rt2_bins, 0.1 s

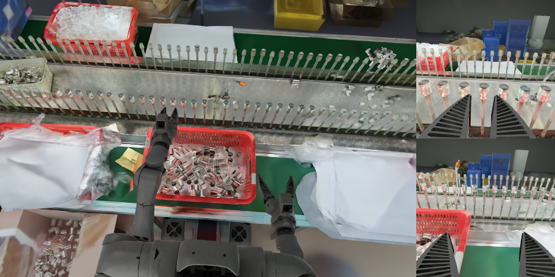R 347 -256 286, 92 2 -40, 3 -100 3, 119. L 629 211 291, 92 1 -38, 1 -100 1, 38. Camera -7 11 1338, 44 1 -90, 7 -100 2

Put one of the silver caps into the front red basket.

0 128 128 128 128 128 128 3 130 128 128 128 128 128 173
